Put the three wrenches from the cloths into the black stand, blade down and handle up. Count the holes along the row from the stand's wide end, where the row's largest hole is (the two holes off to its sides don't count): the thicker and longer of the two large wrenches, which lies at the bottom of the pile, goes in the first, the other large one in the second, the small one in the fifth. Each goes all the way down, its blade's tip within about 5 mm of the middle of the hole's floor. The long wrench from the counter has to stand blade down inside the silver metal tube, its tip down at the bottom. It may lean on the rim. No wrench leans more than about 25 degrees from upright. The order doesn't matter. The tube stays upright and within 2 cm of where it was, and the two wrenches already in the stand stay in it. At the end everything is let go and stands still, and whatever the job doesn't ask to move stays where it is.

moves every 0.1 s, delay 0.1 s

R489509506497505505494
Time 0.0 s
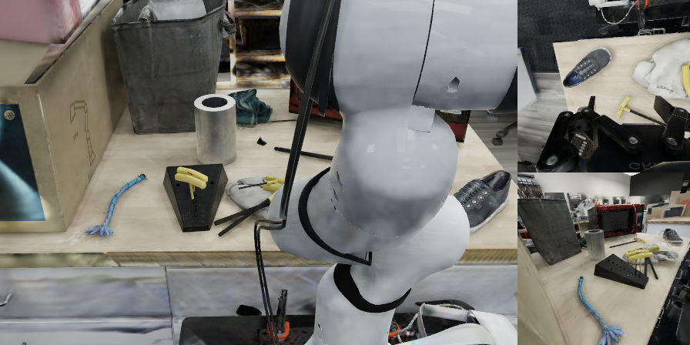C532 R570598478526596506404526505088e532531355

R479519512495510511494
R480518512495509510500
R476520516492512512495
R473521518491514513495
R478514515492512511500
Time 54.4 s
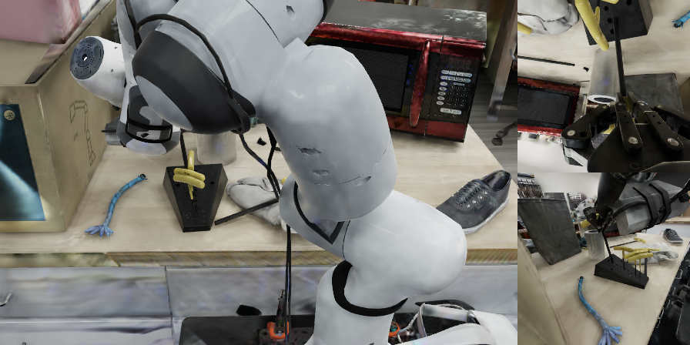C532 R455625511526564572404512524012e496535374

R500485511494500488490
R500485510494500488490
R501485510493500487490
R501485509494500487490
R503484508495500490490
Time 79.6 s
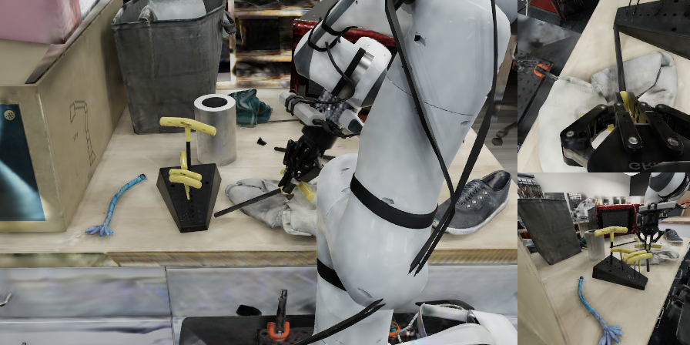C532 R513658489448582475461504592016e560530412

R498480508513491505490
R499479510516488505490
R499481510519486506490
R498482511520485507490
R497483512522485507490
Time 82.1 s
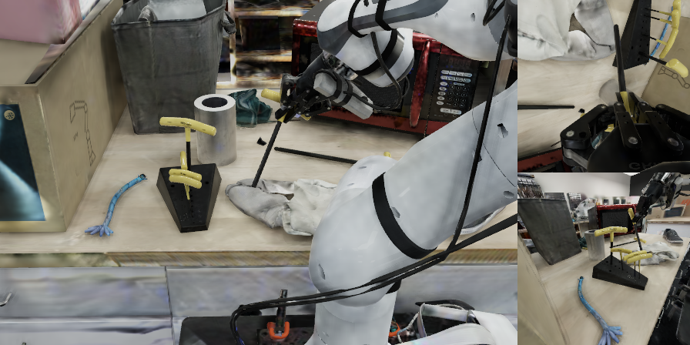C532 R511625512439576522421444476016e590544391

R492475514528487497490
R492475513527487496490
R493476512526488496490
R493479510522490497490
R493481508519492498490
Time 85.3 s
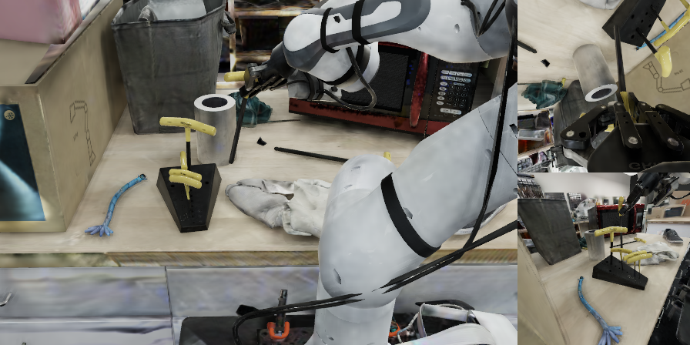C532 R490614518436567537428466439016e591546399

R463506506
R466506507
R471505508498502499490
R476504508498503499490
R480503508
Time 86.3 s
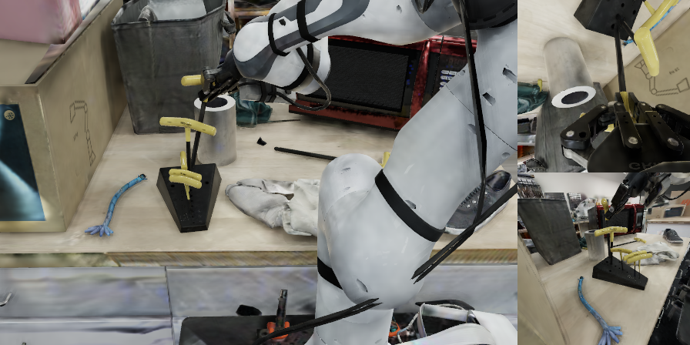C532 R469617518437569536428465440016e578538411

R493505506
R495504505
R498505505
R500505505
R502504505
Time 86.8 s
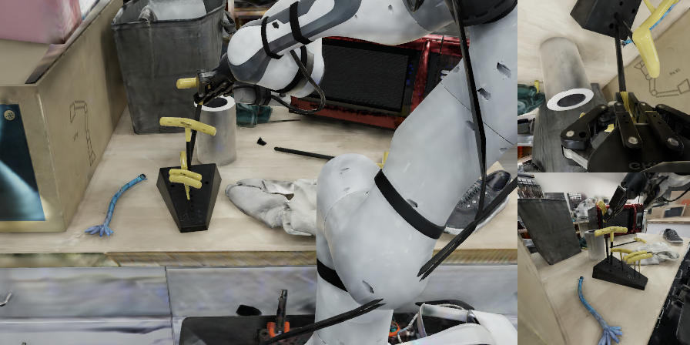C532 R467618518437569536428465440016e576538413

R502503505
R502502505
R502501504
R502501504
R502501504
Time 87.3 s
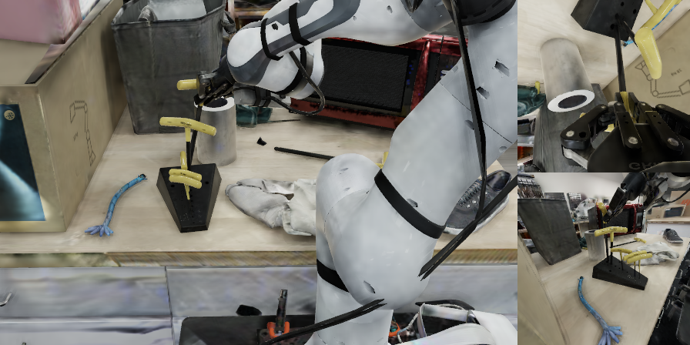C532 R467619518437569536428465440016e575538414

R501501504
R501500503
hold
hold
hold
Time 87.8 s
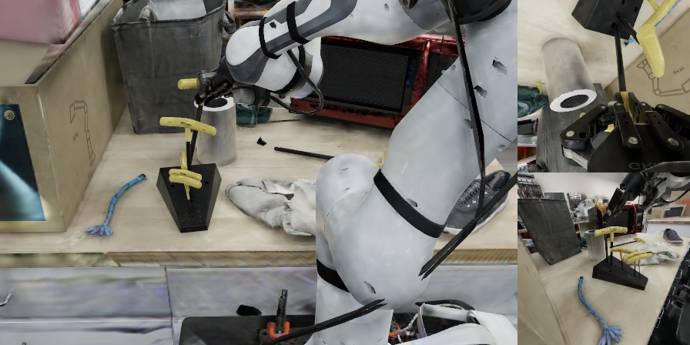C532 R467619519438569537427465442016e575537414

hold
hold
R500502499
R500503499
R500504499
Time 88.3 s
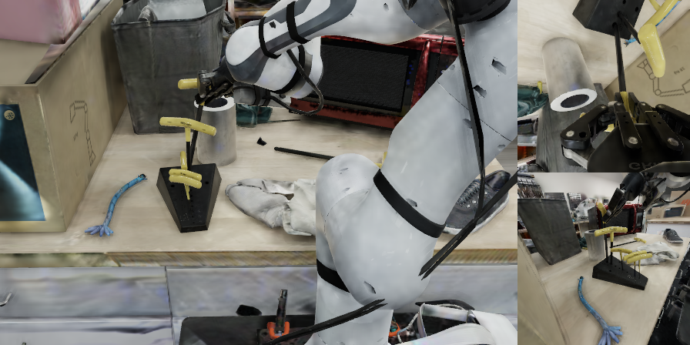C532 R467619520438569537427465442016e574537414

R500505499
R500505499
R501504499
R501504499
R501503499
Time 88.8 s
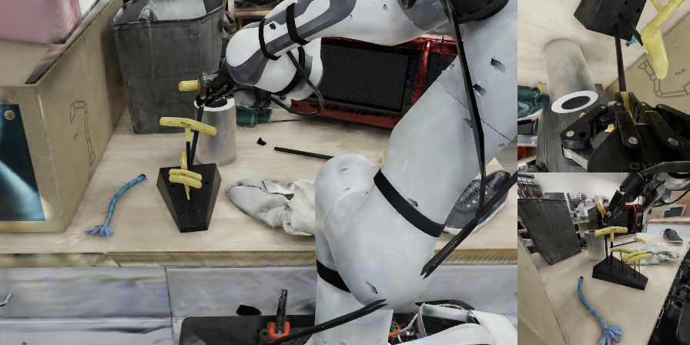C532 R468620520438569537427465442016e574537415

R501503499
R501503499
R501503499
R502504500
R502504499
R501505499
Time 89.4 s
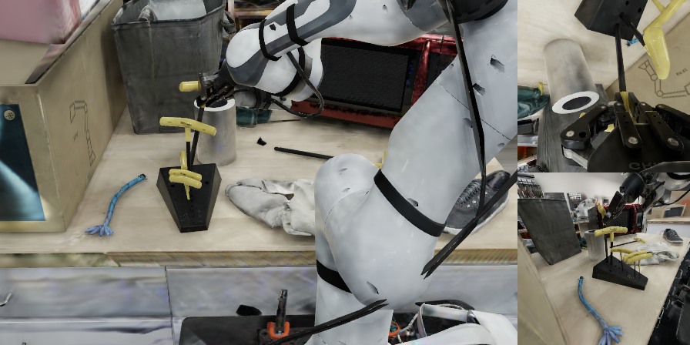C532 R468621520438569537427465442016e574537415

R501505498
R501505498
R501505498
R501504498
R501503498
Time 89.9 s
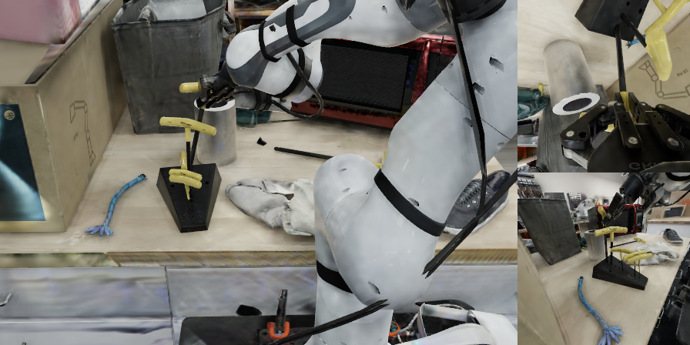C532 R468622520438569537427465442016e574538416

R501503498
R501502498
R501502498
R501502498
R501502498
hold
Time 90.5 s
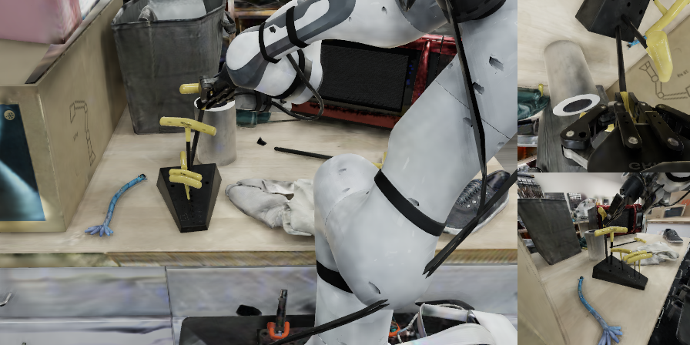C532 R468622520438569537427465442016e574538416

hold
hold
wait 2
R496498496503499498490
R491496493505499494490
R487496490507499491490
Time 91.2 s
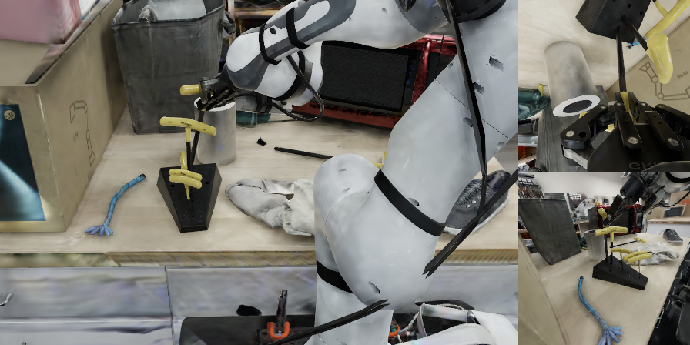C532 R468623520438569537427466441016e573537415

R486496489508500488490
R485499489509501486490
R486502490508502485490
R491505493505503488490
R493508495504504489490
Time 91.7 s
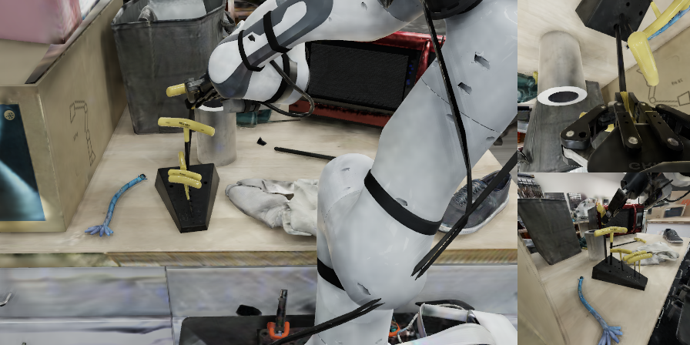C532 R462619515443570543427480435016e565531410

R495510496504504490490
R495511496503503491490
R496510497502503492490
R495510498502503493490
R495510498502503493490
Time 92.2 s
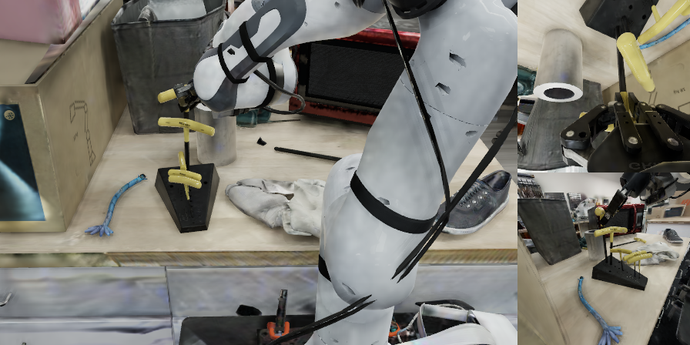C532 R459620513450573547425491434016e554527406

R496510498502503494490
R498511500501503496490
R500511501500503497490
R501509501499503498490
R501507501499503499490
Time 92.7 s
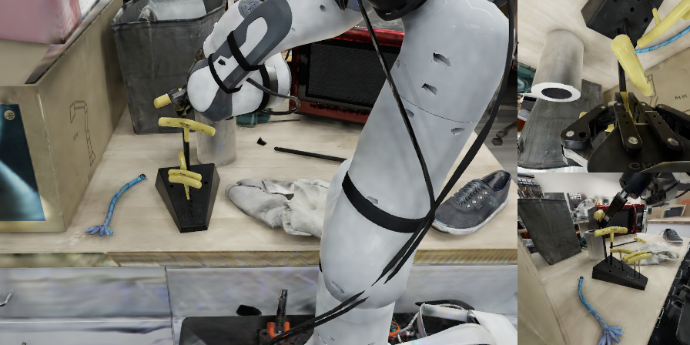C532 R458622512454574549424496435016e548525404

R501505501
R501505501
R501505501
R500505501
R500504501
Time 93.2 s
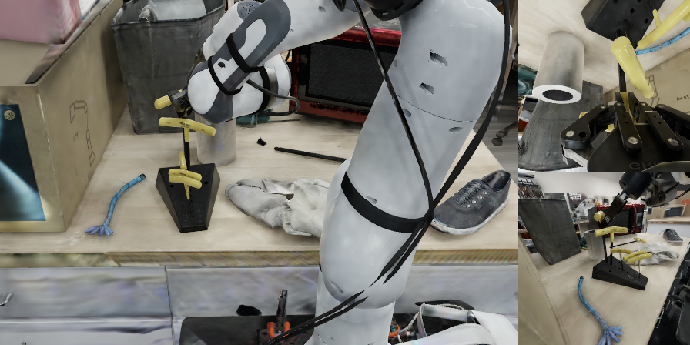C532 R458623512455574549424496436016e547525404

R500502501
hold
hold
R500498500
R500498500
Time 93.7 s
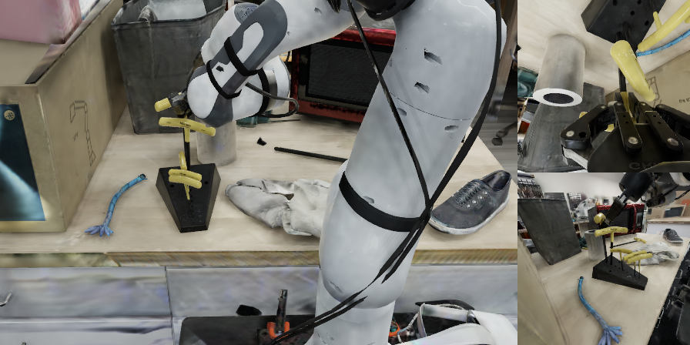C532 R458624512456575550423496437016e546525405

R500498500
R499498500
R499498500
R499498500
R499498500
R499498500500499500514
R499498500500499500511
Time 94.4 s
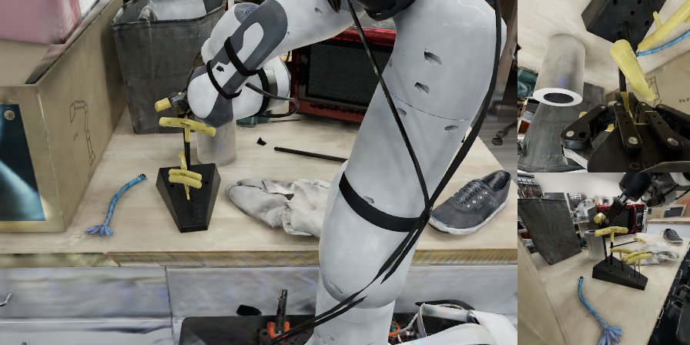C532 R458624513456575550423496437016e546525404

R499498500500499500511
hold
hold
hold
hold
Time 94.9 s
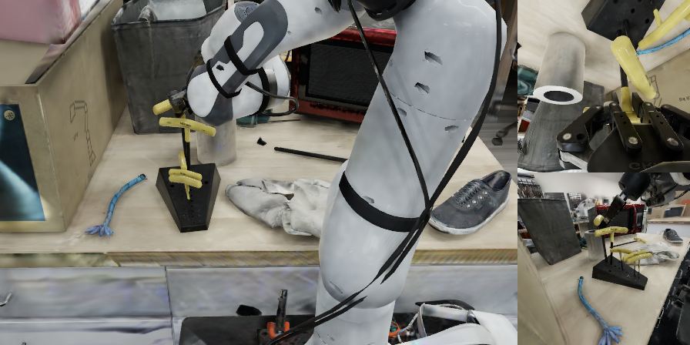C532 R458623513455574550423497437027e546525404

R500501498
R501502499
R501502499
R501502499
R508490491
R515479483
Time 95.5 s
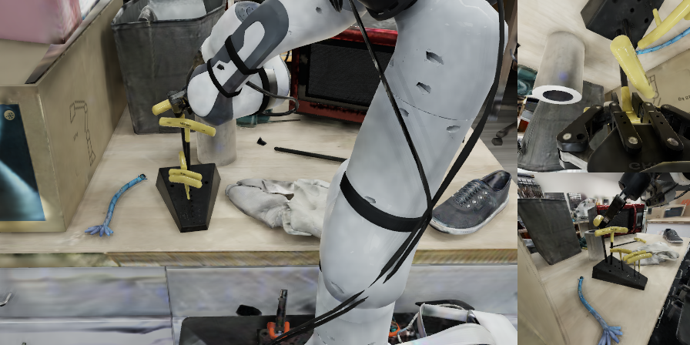C532 R458623513455574550423496436027e547525404

R523473480498503501500
R528472479496506503500
R533481484492510507500
R535494488489514508500
R537506493485517510500
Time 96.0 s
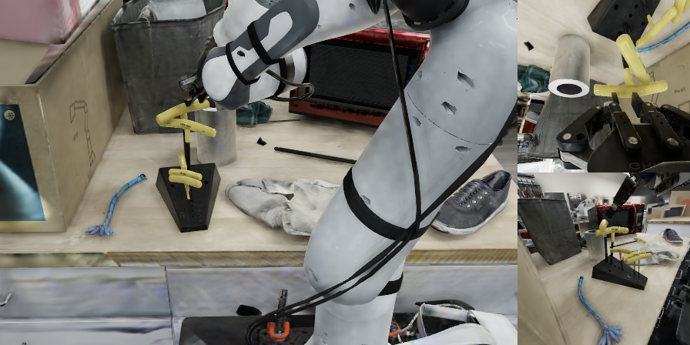C532 R464615510456575550422495438027e556526396

R537513497483520511500
R536516501482521511500
R536517502482522511500
R536517503482523511500
R536516504483523510500
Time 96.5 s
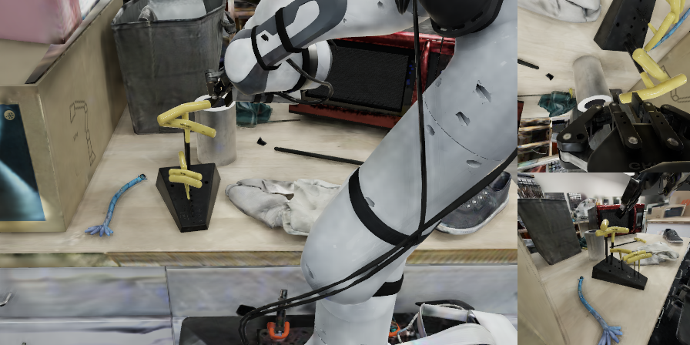C532 R479617511457578545412474460027e565529391

R536516505483524510500
R536515506483524510500
R537514507482524510500
R537513508482524509500
R537513508483525509500
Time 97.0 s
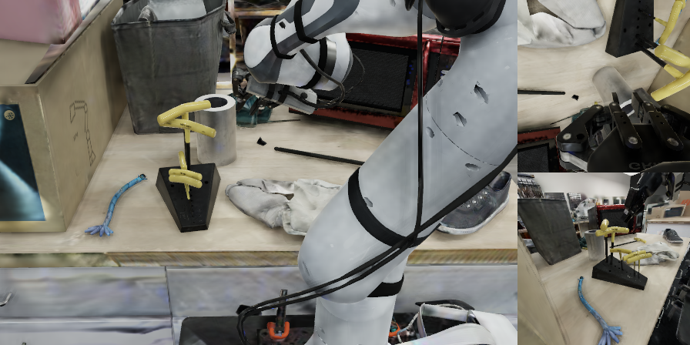C532 R493622513459582540409459490027e567529390

R537513509483525508500
R537514509483525508500
R538515510483526507500
R539515512483526506500
R539516512483526505500
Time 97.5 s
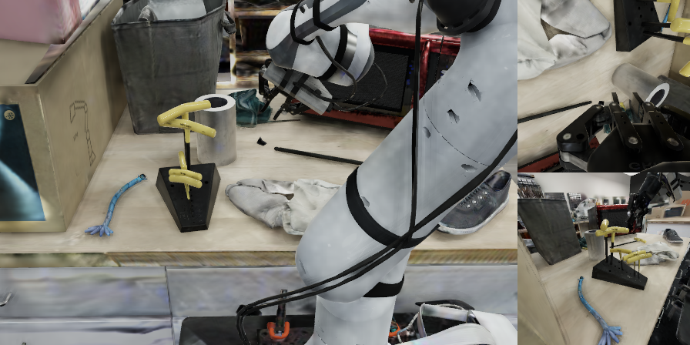C532 R506625515459584536416450522027e567530390

R539516513483526505500
R539517513483527505500
R540517513483527504500
R540517513483527504500e467490519
R540517513483527503500e465490522
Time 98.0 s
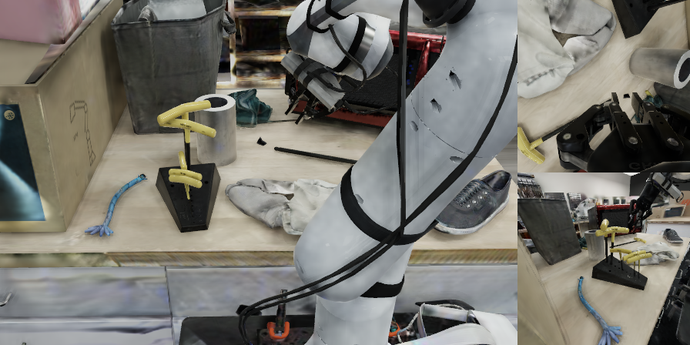C532 R520629519461587531431450553027e564528392

R540517513483528503500
R541518514482528502504
R541518514483528502500
R541517514483528502500
R541517514483528501500
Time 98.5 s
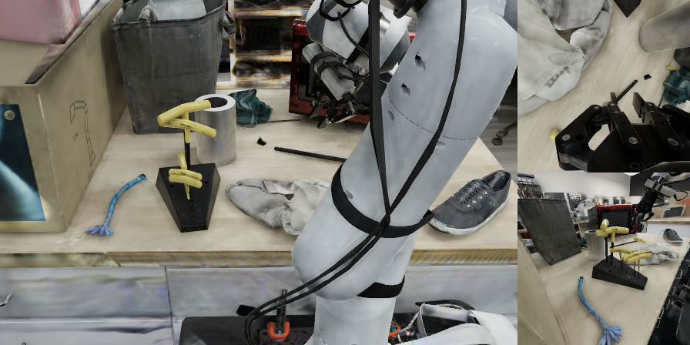C532 R533633522463589526454458578031e557526397

R540517514483528501500
R540517515483528500500
R539517516484528500500
R539517516484529499500
R540518516484529498500
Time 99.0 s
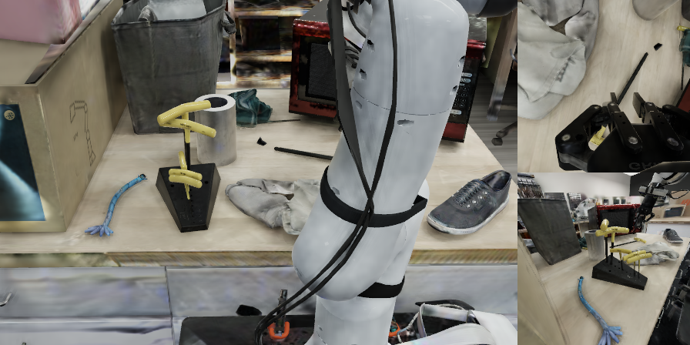C532 R547637525464591521482471594031e545526407

R542519515483529497500
R543520514483528497500
R540520513484526497500
R532519512487522498500e471520544
R526518511489519498500e479519538
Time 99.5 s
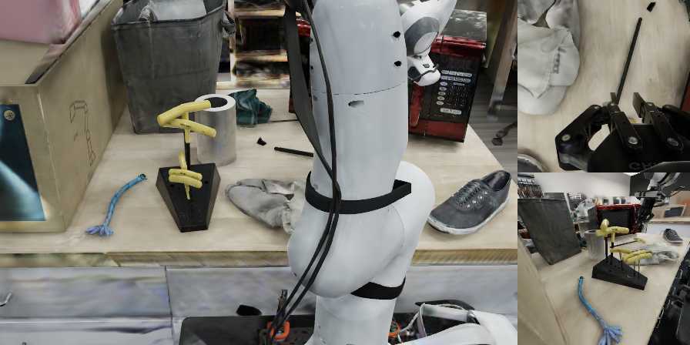C532 R559639528468593517508485599031e532528419

R521517509490517499500
R518515508491516499500
R516514508493514500500
R514513507493513500500
R510513506494511500500
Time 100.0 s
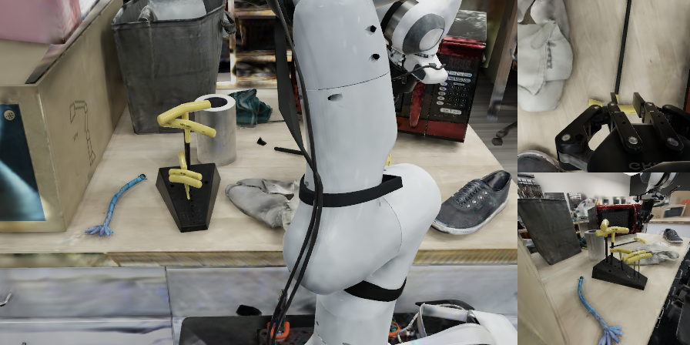C532 R567642530472595513523494597031e527532427

R510513506495511500500
R509513506495511500500
R509513506495511500500
R508513505495509500500
R505512505496508501500
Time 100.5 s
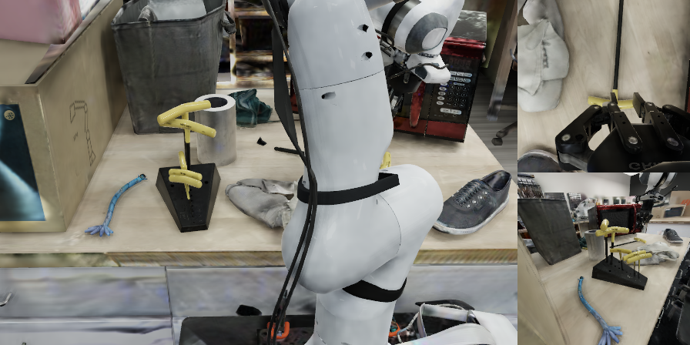C532 R569643531473595512530496595031e526534430

R503512505496507501500
R502511504497506501500
R502511504497506500500
R502511504497506500500
R502510503498505500500
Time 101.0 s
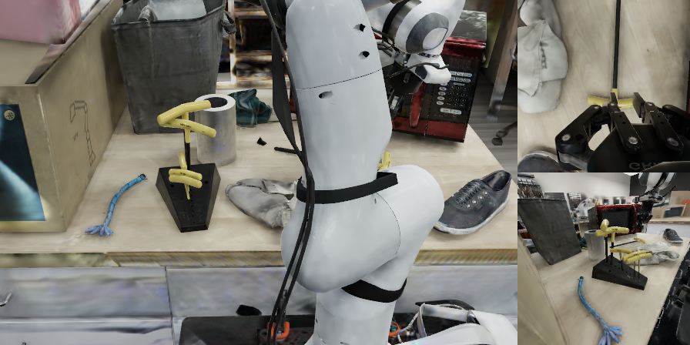C532 R570643531473596511533498594031e526535432

R502507502498503500500
R502503501
hold
R500498501
R499497500
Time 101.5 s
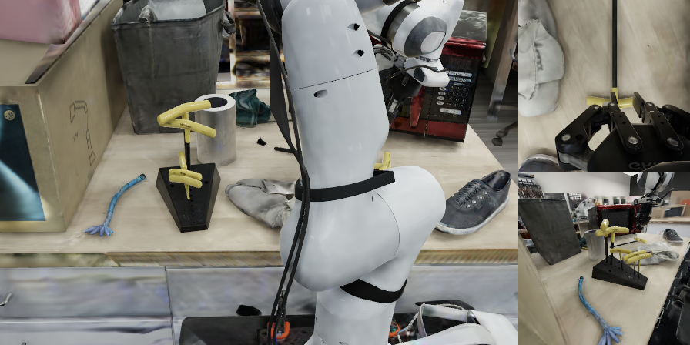C532 R571646532474596510536500593031e525537434

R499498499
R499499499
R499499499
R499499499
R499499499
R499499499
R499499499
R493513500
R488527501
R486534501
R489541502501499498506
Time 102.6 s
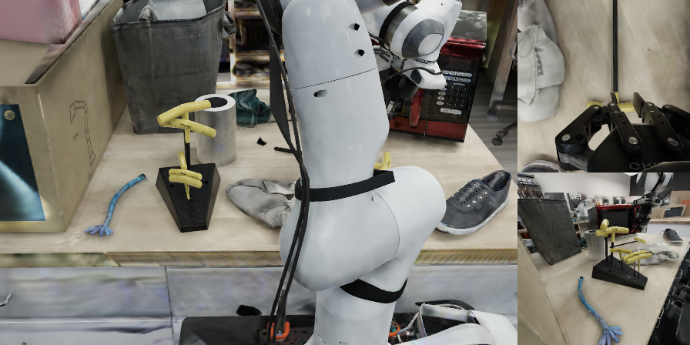C532 R569647533472595510537501593031e525537435

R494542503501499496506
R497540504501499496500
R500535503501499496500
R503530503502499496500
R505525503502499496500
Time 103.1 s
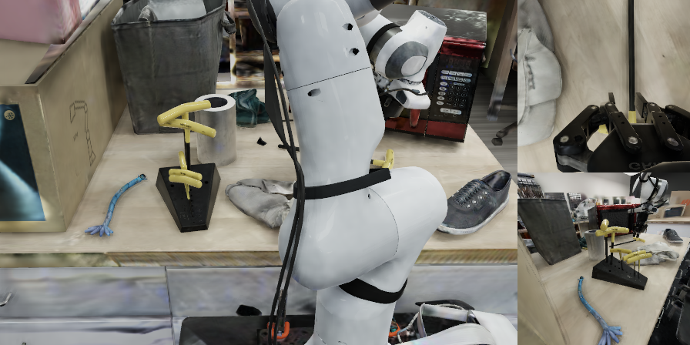C532 R562660533470595509537503593037e522541439

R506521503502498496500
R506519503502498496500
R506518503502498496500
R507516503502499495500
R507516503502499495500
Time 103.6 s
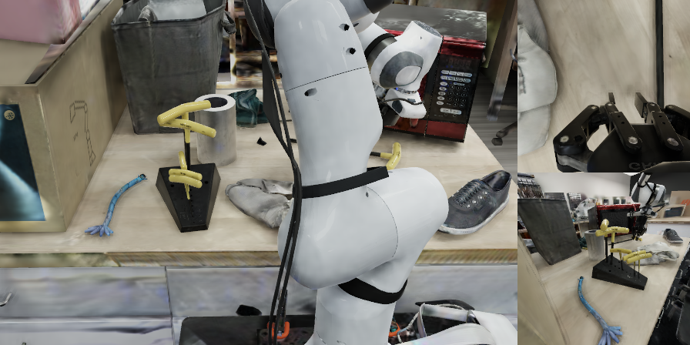C532 R561665533469595509537503593037e521543442

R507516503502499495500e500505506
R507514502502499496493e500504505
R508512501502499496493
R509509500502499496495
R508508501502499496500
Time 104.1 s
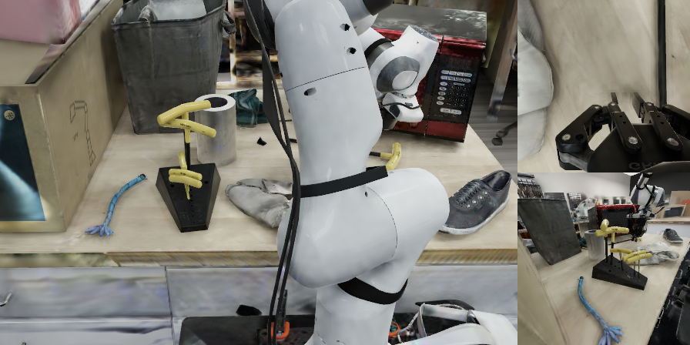C532 R560667534470595509537503593029e521544443

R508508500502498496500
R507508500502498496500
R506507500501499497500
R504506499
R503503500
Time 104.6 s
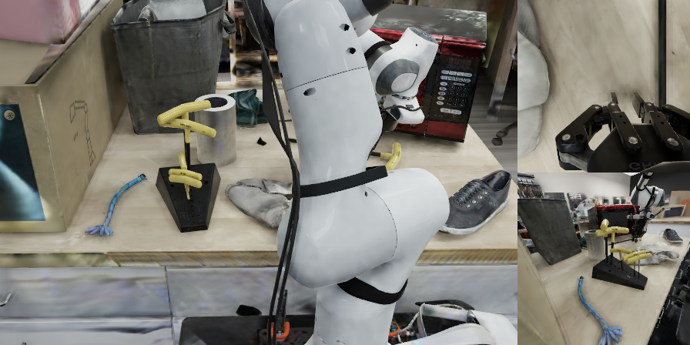C532 R562668534472596510537500593030e521544443

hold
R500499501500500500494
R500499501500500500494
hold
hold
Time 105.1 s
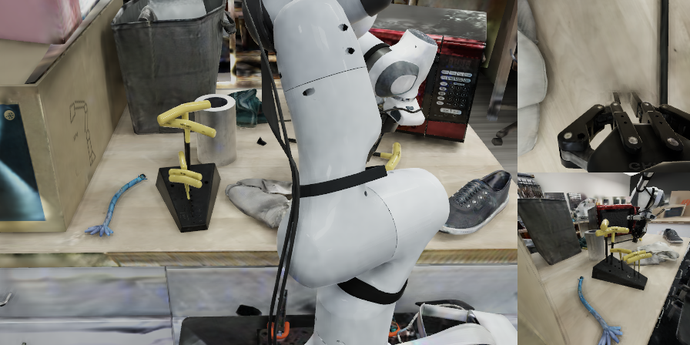C532 R562669534473596510536500593024e520545444

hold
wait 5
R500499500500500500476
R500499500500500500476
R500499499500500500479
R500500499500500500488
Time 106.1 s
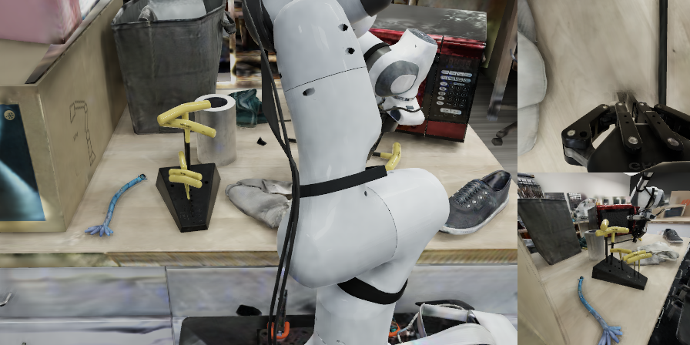C532 R562669534473596511536500593008e520545444

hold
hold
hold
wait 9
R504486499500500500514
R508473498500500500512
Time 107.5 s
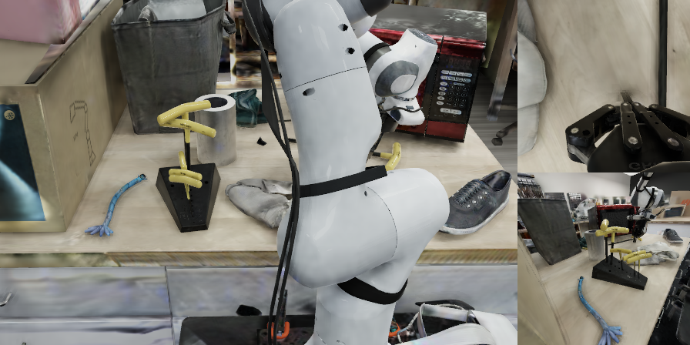C532 R562669534473596511536500593000e520545444

R513465505499500497520
R515460512497499495511
R512467518495500494518
R509476520494500494511
R507486518493501494509
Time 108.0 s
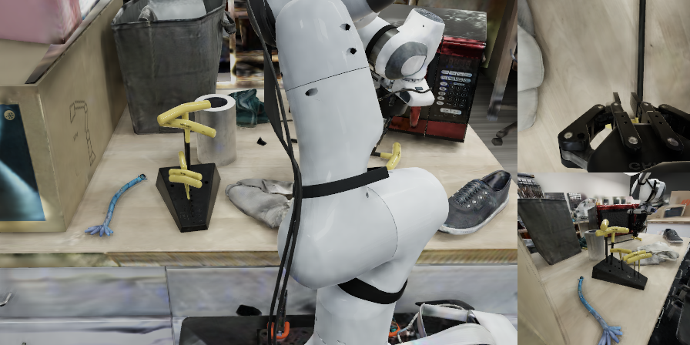C532 R569658538479597512535496594026e521543441

R508493515493501494500
R509497512493501494500
R508500509493501495500
R507500508494501496500
R507499507494501496500
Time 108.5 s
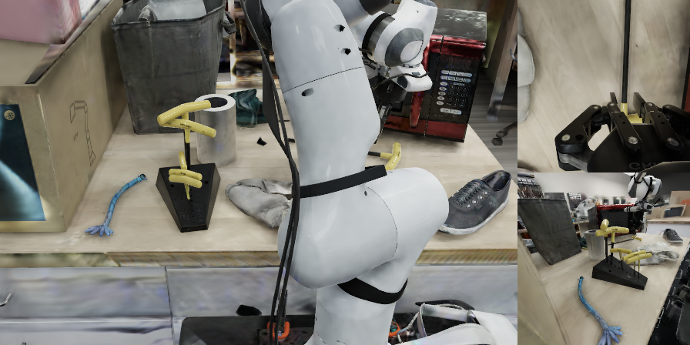C532 R570655543484598510534496594031e520545444

R507498507494501496500
R507497508494502496500
R505497506494502497500
R503499504494502498500
R502500501495501498500
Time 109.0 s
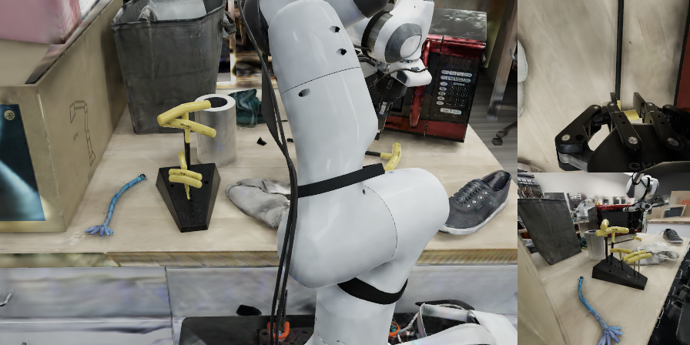C532 R572654546487599509534496594031e520547446

R502500500495501499500
R501500499495501499500
R501500499495501499500
R501500500496501499500
hold
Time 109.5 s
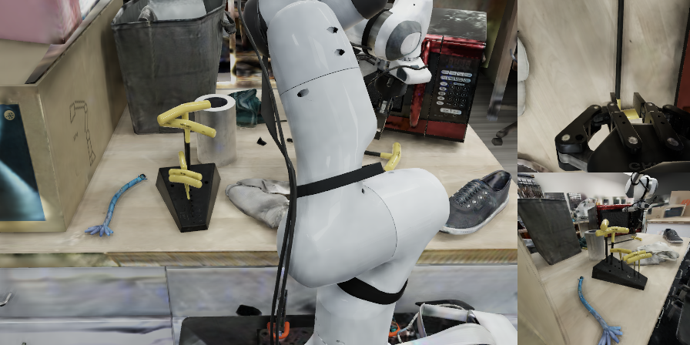C532 R573654546488599506535499594031e520548447

hold
hold
hold
hold
hold
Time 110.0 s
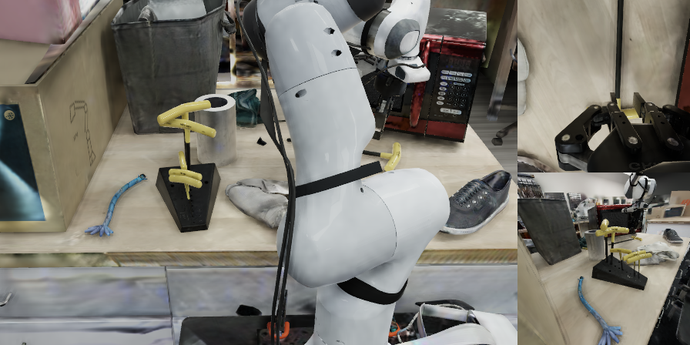C532 R573654546489599504535501594031e519550448

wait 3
R497511500
R497521499
R496528499
R497531500
R498529503
R499525505504500499500
R500521506504500499500
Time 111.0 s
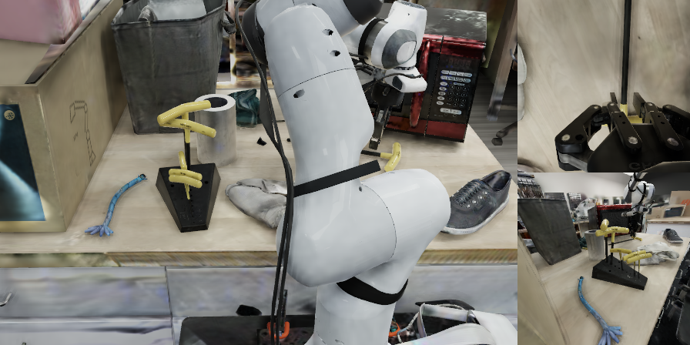C532 R572661545488599501536504593031e519552450

R500518506505500500500
R500516505504499500500
R501514505504499500500
R501513505504499500500
R501514506505499500500
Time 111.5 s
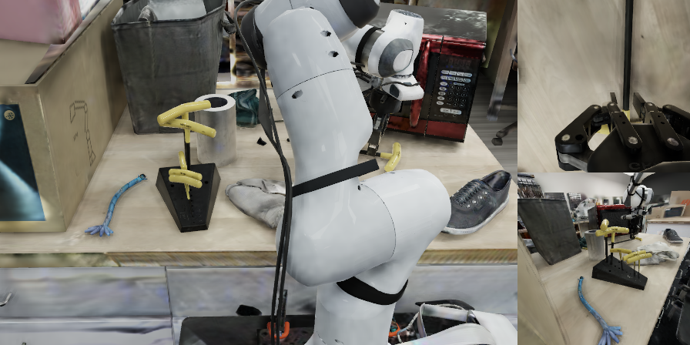C532 R571666545488599500537504593031e518554452

R501512506505498499500
R502510505505498499500
R502508504504498499500
R501506504504498500500
R501506504504499500500
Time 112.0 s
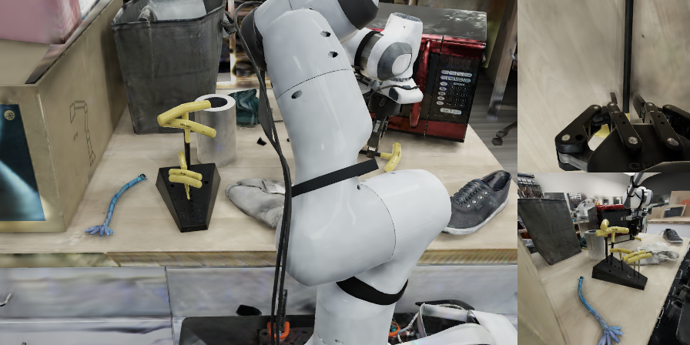C532 R571668545489599501537503593031e518555452

R501506504504499500500
R501505503503499500500
R501504501
R500502501
R500500501501500500492
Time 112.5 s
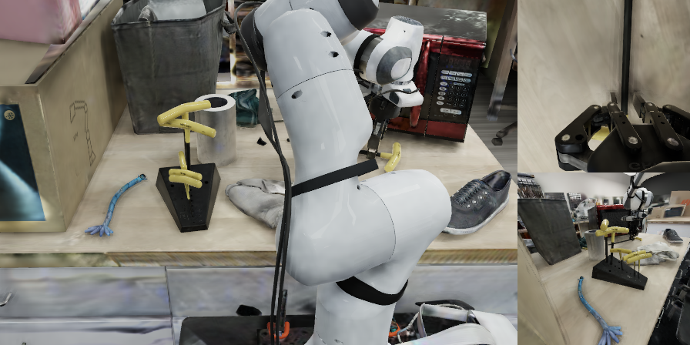C532 R571669546489599504536501593031e518555452

R500500500501500500492
R500499500500500500494
hold
hold
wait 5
R499499500500500500477
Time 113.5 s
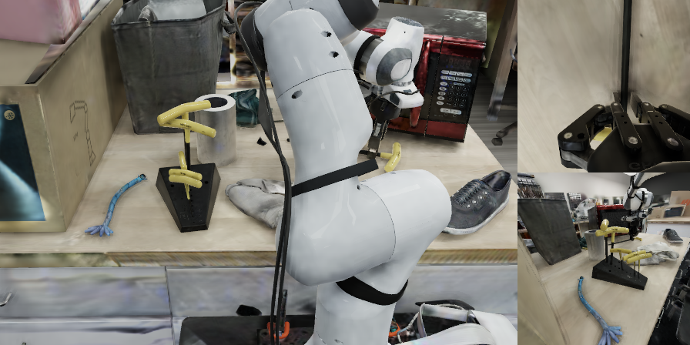C532 R572669546489599505536500593023e518555453

R499499500500500500477
R499499500500500500480
R499499500500500500488
R499499500500500500489
R499499500500500500489
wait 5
